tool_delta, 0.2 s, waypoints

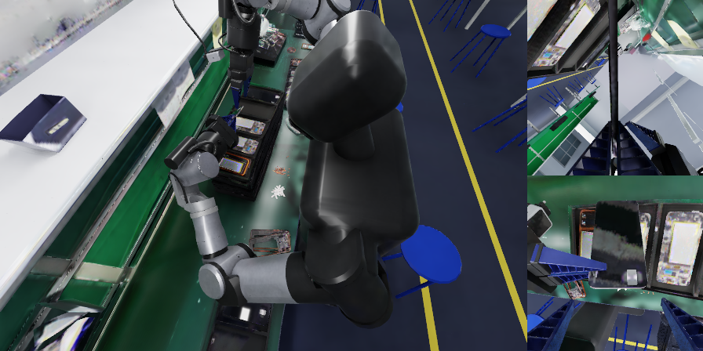R -78 449 569, -20 96 -21, 22 25 94, 91. L -108 500 537, 22 26 94, -63 -70 34, 7. Camera 884, 0 86 52, 100 0 0

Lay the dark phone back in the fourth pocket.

R483501501500500500501 L500499499500500470493
